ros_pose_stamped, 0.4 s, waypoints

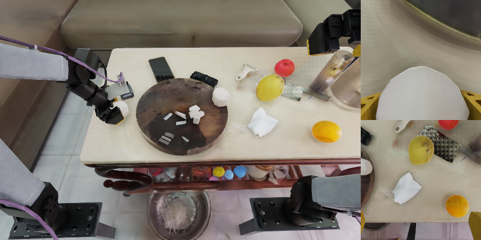R 275 -358 305, 47 1 -88, -1 -100 -1, 93. L 339 200 25, 17 -38 -91, -92 -40 -1, 65. Camera -77 -4 549, 58 -2 -82, -3 -100 1
right_pose: {position: {x: 0.2753, y: -0.3577, z: 0.3046}, orientation: {x: -0.970, y: 0.007, z: -0.244, w: 0.005}}
right_gripper: {position: 0.0930}
left_pose: {position: {x: 0.3388, y: 0.1997, z: 0.0254}, orientation: {x: 0.816, y: -0.538, z: 0.178, w: 0.113}}
left_gripper: {position: 0.0649}

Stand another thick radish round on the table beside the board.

right_pose: {position: {x: 0.2752, y: -0.3576, z: 0.3047}, orientation: {x: -0.970, y: 0.007, z: -0.244, w: 0.005}}
left_pose: {position: {x: 0.3302, y: 0.2030, z: 0.0200}, orientation: {x: 0.812, y: -0.542, z: 0.179, w: 0.119}}
left_gripper: {position: 0.0240}
